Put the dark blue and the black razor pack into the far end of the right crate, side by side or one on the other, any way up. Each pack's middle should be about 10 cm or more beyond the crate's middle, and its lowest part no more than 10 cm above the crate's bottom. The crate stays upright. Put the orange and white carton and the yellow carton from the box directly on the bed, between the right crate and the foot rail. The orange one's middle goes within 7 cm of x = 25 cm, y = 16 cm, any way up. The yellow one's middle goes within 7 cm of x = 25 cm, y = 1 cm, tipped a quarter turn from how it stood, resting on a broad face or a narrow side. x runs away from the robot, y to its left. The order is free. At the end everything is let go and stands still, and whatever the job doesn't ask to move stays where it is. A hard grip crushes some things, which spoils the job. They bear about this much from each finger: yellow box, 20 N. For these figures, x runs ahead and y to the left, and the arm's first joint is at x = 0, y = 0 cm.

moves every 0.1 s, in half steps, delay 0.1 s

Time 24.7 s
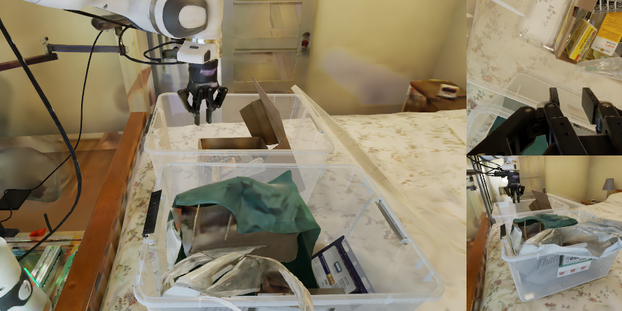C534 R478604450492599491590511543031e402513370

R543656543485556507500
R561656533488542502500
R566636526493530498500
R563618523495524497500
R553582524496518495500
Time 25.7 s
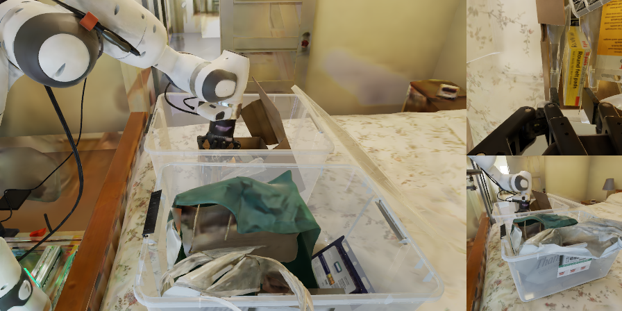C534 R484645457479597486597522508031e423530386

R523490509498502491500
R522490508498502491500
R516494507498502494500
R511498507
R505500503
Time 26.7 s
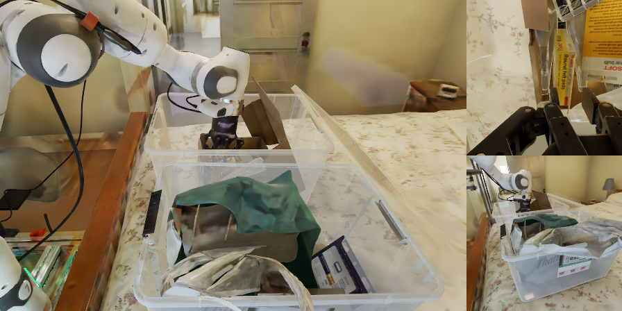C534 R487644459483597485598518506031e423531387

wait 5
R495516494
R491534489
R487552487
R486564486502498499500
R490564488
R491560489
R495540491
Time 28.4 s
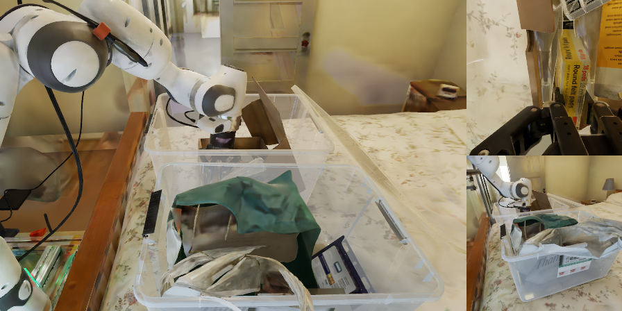C534 R485655457483597485598518506022e425533389

R496500495
R496498495
R497496497
R497496497
R499496498
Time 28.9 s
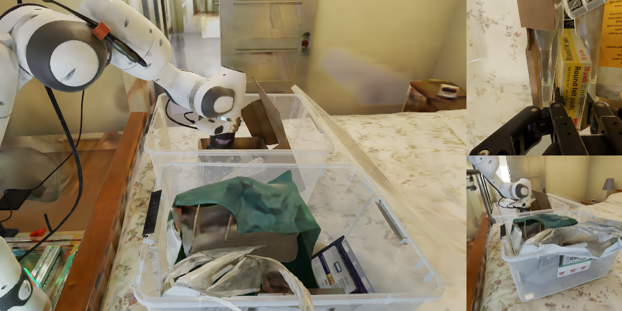C534 R485656456483597485598518507022e425533388

R498496501
R500480503
R498462504
R497434505
R492410506
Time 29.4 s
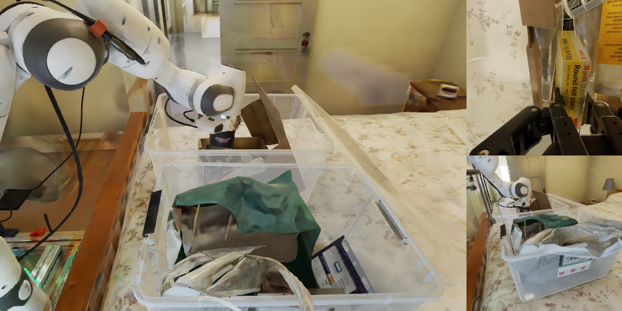C534 R486654456484598486598517508022e424531388

R487392503
R485384504498500504500
R483378504498498504500
R483374504498494504500
R480352501497488503500
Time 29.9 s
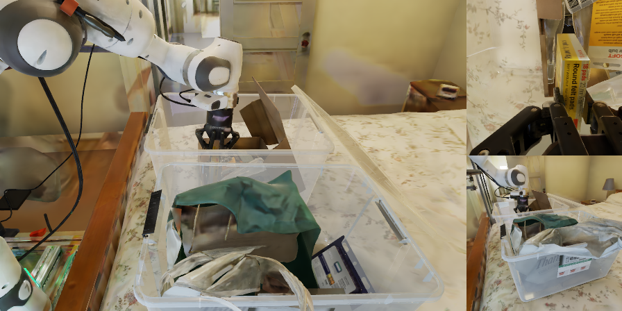C534 R485635456487598485598515509022e418525384

R477332498497484503500
R474314490496480501500
R472304484494476499500
R459320469495466497500
R450340455493460495500
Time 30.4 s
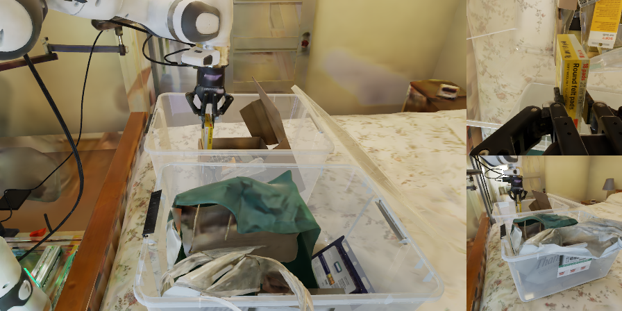C534 R480604455490598483597513521022e407517377

R426378429491448492500
R407410408490440490500
R381450380490428488500
R362476360489422486500
R354498348490418485500
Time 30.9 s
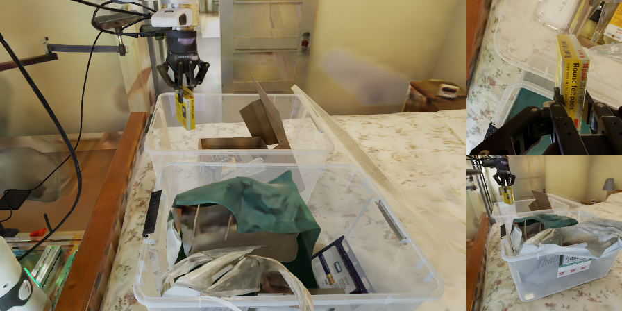C534 R466583444501598479584510554022e390510364

R355512342493416482500
R374538347489420486500
R392560353484424487500
R427598366474434493500
R454626380465442498500
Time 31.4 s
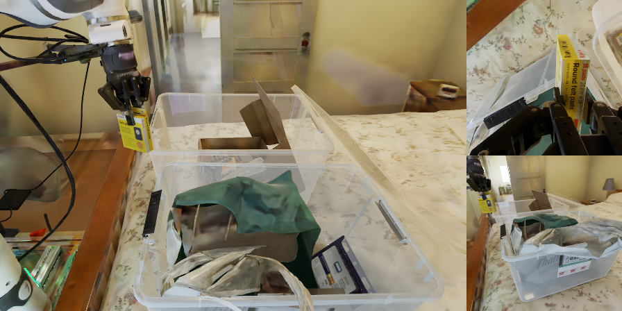C534 R441587418517596476548513587022e362510338

R483652397455452506500
R503664412449458508500
R516668422446464510500
R521670428444466510500
R526658422446468510500
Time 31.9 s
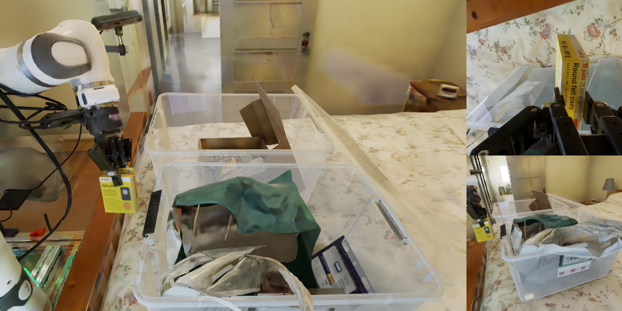C534 R436616396523587456521539589022e359512334

R531650415452468511500
R534630405462472510500
R534614397471474508500
R531592405478478508500
R530576413484482506500
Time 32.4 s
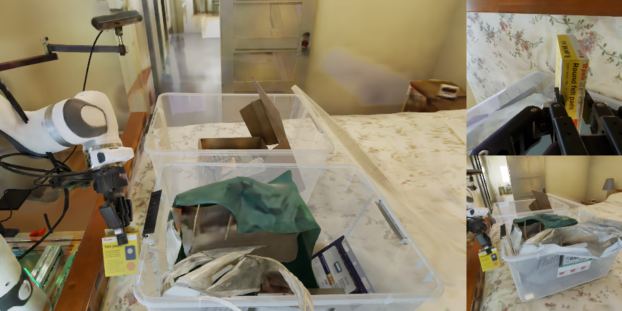C534 R438643377527574439500563577022e371508349

R527554439488488502500
R527540460493492501500
R524522485
R524510501
R523502509
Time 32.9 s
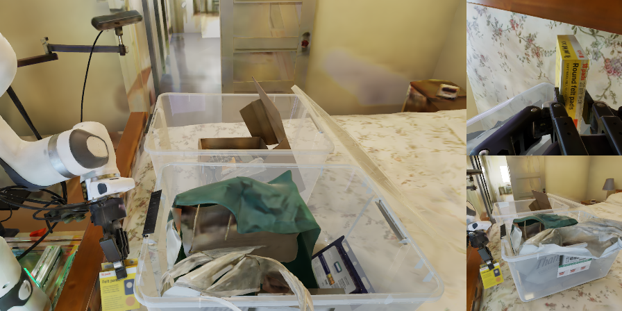C534 R439652364530571436492569572022e377507353

R524500511
R524498511
R522498511
R516500510
R509500508
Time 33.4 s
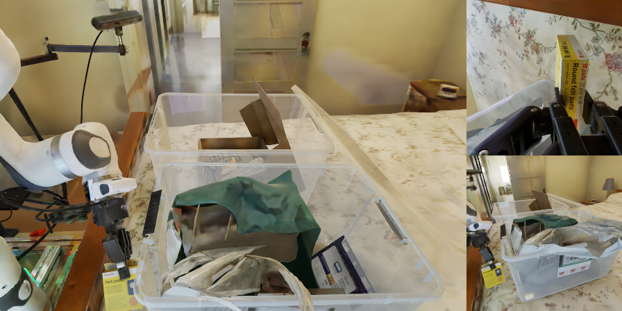C534 R441652365530571436493568573022e378507354

R504502505
hold
hold
hold
hold
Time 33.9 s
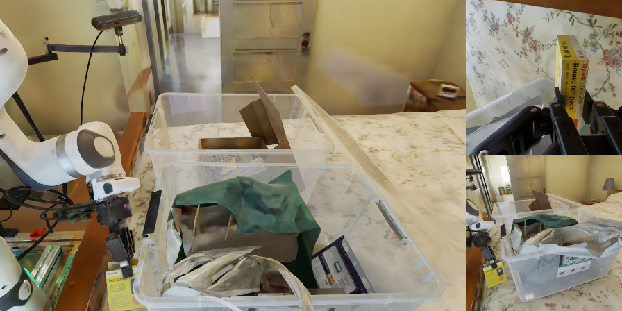C534 R442653366530571436493568573022e380507356

hold
hold
R500496497
R500496497
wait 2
R503510485
R506522469
R506540454
R502558446
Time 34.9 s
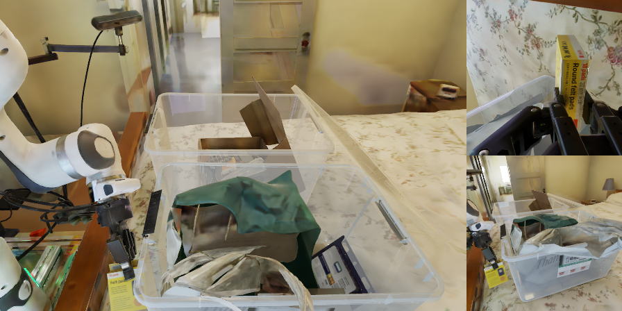C534 R444653365532570436493569572022e380507356

R497562456
R493560469
R491546486
R492532496
R497520503503502503518
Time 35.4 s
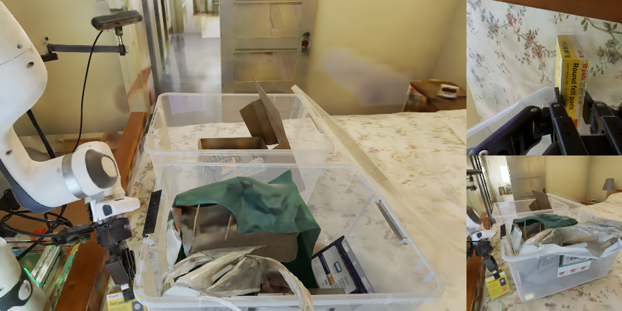C534 R444661356532570436493569572022e388508359

R501512504501502502518
R501510504501502502515
R501510504501502502506
R500510503
R498508501
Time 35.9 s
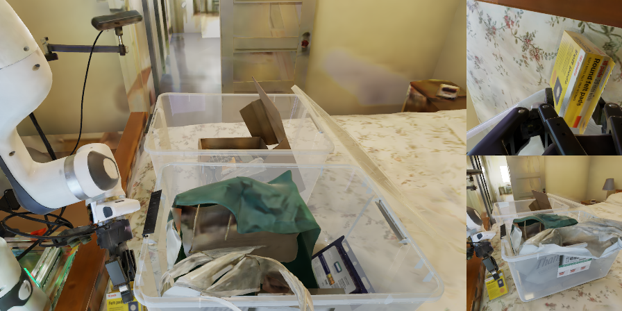C534 R444662357531570436494569572040e390508360

R498506501
hold
hold
hold
hold
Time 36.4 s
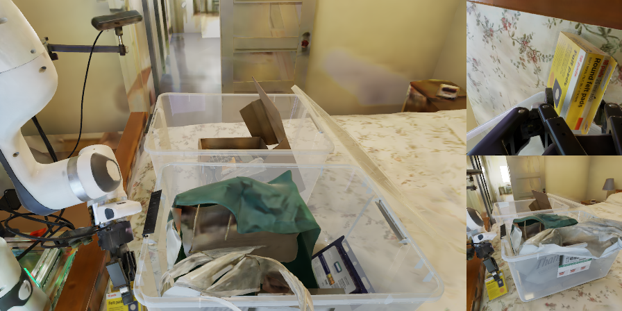C534 R444663357530570436493569572040e392509361

hold
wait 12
R501498514
R501500530
R501502551
R499506565
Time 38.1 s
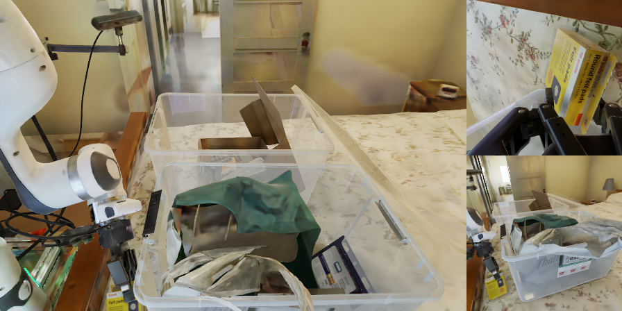C534 R444663359531571437493568573040e392509361

R497502572
R496500573
R491476574495502504500
R487452578494502505500
R482424582500508503500
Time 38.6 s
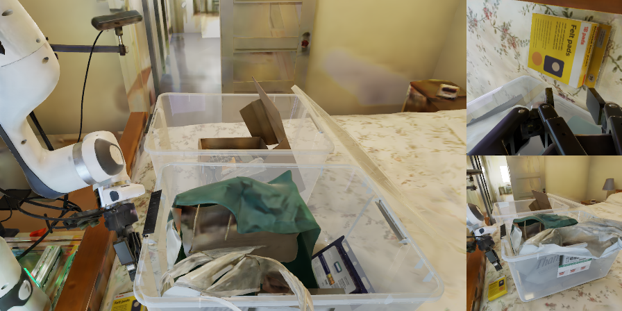C534 R444661372532572438494567574040e391509363

R480398583504514499500
R478396575521528494500
R478402562532540489500
R476412553546556483500
R475418549555568478500
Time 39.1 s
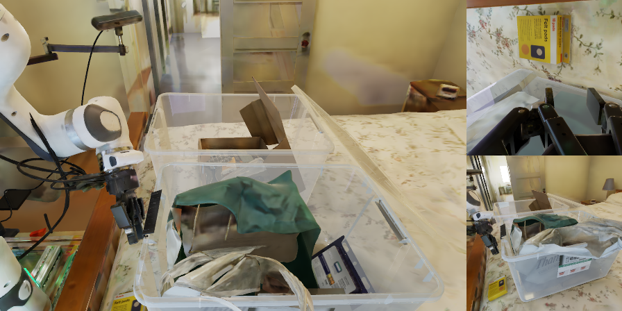C534 R442646387526578443510557582040e379508356

R474422547561576476500
R472426548563578476500
R474420547559570477500
R475414549553562480500
R479384551541546484500
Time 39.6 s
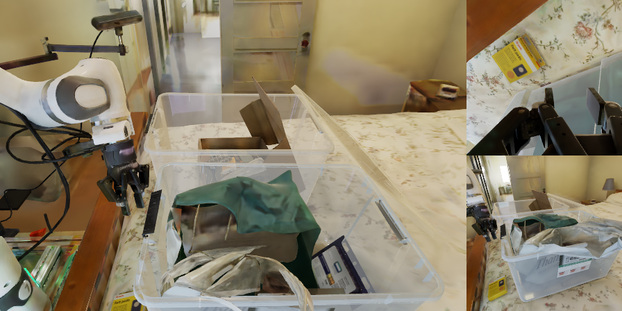C534 R440631397518592464554521582040e362510341

R483358552531534490500
R489336553517522496500
R497324559508514501500
R513346572504514502518
R529376585501516504518
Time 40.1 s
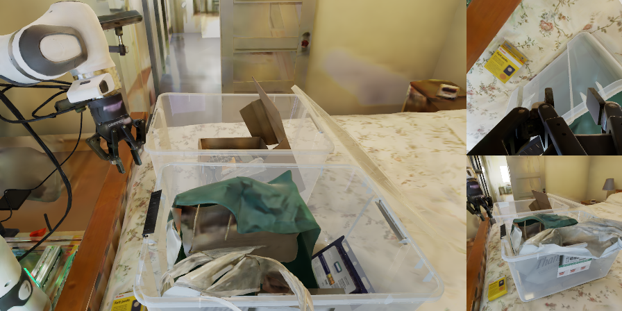C534 R441604406523595478568501573042e351515330

R555424605501524502515
R579464624501532502505
R607504640502540499500
R628530653502544496500
R644546664505544493500
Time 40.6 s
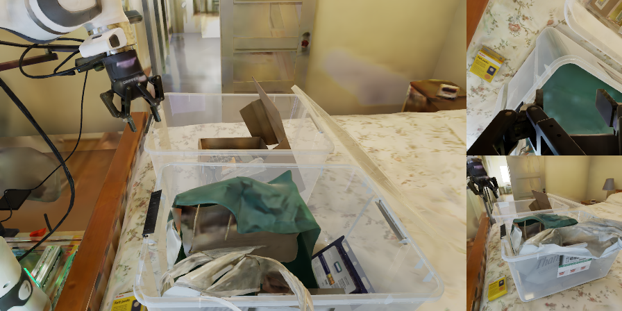C534 R449588420525595480577493564058e358511339

R651554671506544492500
R648566671508544491500
R645576671508544491500
R629602658509542492500
R616626645511538494500
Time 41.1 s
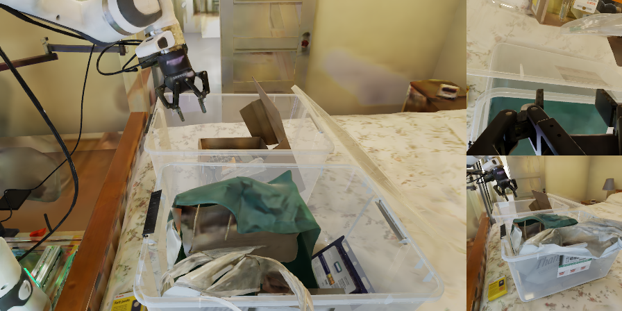C534 R476595446530593477590480538058e388509364

R592656619509530495500
R571674597507526496500
R548684574506520498500
R535686559506516501500
R525666547504512502500
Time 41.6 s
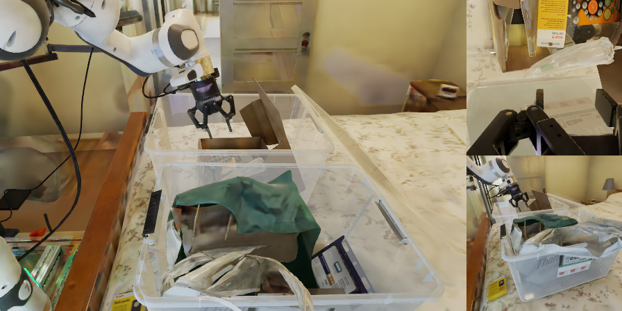C534 R491621461531592476594474521058e409519381

R519648539503510500500
R515614534503508500500e531554560
R511590532503506500500e517544553
R504560527
R496540527
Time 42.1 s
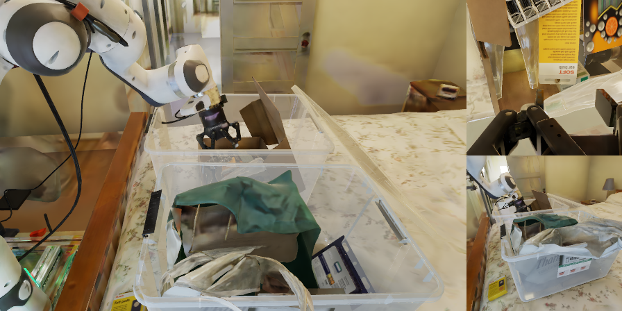C534 R495641464531592475595472516058e416527389

R493528524504502505500
R492526519505502506500
R491528518504502507500
R490528516504502507500
R491526515502502506500
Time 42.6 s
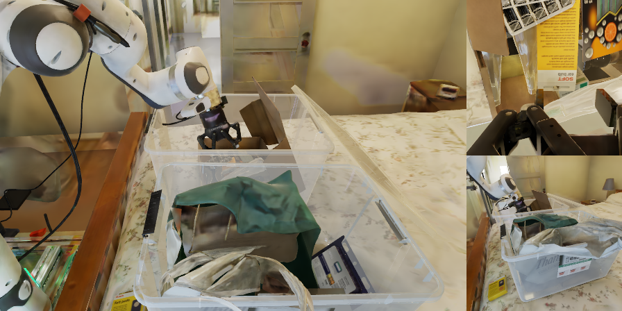C534 R496643465532592476594471516058e416529391

R495520512
R498512507
R501504504
hold
R500496500
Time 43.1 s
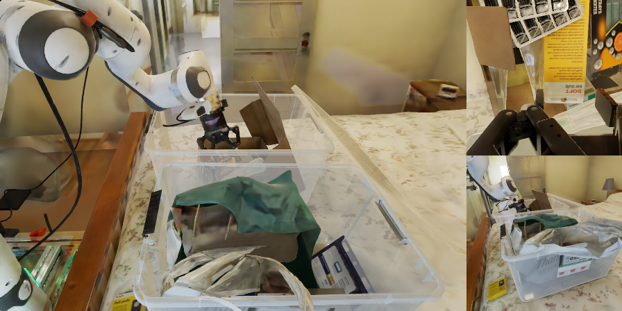C534 R495647467530592476595473514058e418531393

R499496498
R497498497
R497498497
R497498497
R497498497
R497498497
R497498497
R505514491
R511530485498498501500
R518548480
R522562479
R522564482e506520521
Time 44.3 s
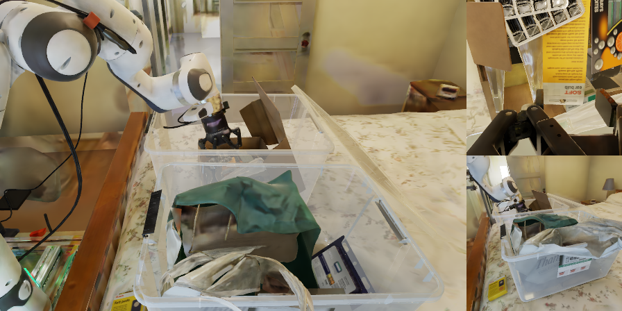C534 R496649466529592475595474515058e418532394

R521558485e501520523
R512540490
R506522498
R503510500502498499460
R500504500502498499460
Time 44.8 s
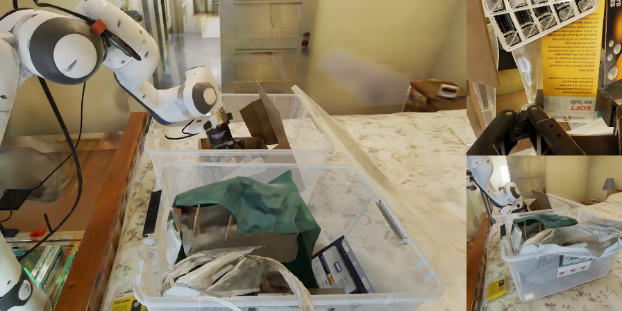C534 R499657464529592475595474516056e419535397

R502504499502498499460
R504502499503498497460
R501494502495502497460e481504521
R497486505486506496460e474512534
R492472506474510493460
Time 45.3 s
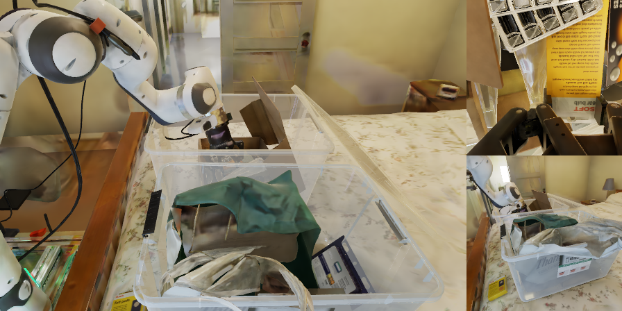C534 R498657464530592475595474516043e418535398

R488462507462514492490
R483450504457518491490
R482446500456520490490
R482442478464516494490e467526542
R487438459472512494490e466498518
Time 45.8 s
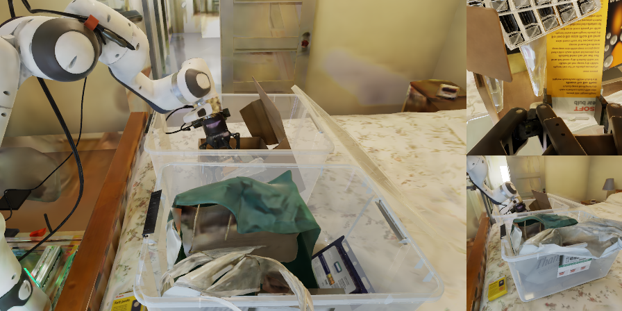C534 R496650464532584456595472515043e413538405

R486420455483504501490
R484402459491498505490
R475362466496490511490
R465328469498482517490
R453302471501478520490
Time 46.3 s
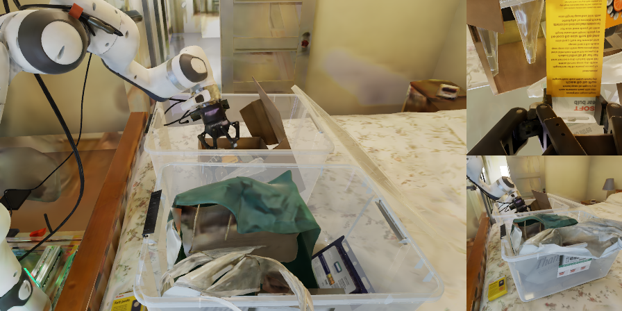C534 R496636461533580451594473519043e408534404

R445292470501474523490
R438294468502474524490
R434302466502472524490
R425326453502472524490
R419346439501470523490
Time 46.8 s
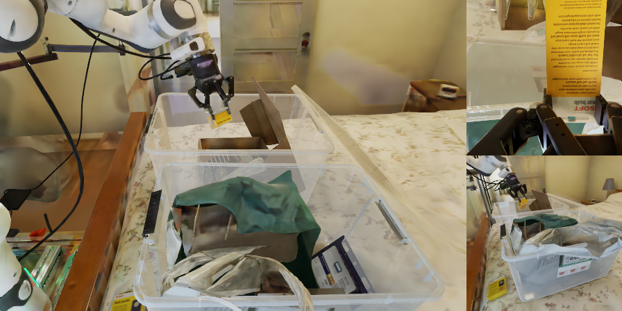C534 R490598459532586459592483535043e401520389

R403382414499470524490
R387410391499470524490
R367448360499470524490
R354472341501470523490
R344488325502470522490
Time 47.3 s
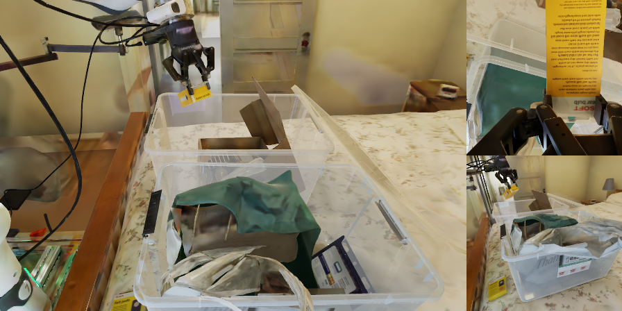C534 R476578446527591467585494553043e391511368

R340496321504470520490
R345512327504472517490
R353526333506472516490
R374558353503478510490
R395584369501482507490
